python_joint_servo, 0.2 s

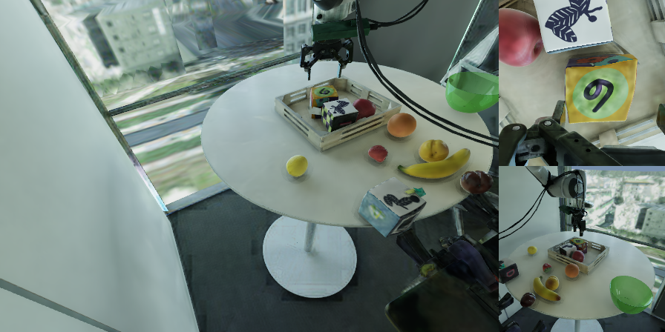R joints 0 46 3 -75 -3 121 33, 747 31 136, 0 0 -100, 46 89 0, 88. Camera 156 509 496, 68 -22 -70, -41 -91 -12
arm.servo_j([0.005, 0.803, 0.054, -1.309, -0.051, 2.112, 0.569])
arm.gripper.move(0.088)

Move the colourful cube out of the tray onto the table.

arm.servo_j([0.007, 0.865, 0.051, -1.243, -0.049, 2.101, 0.590])
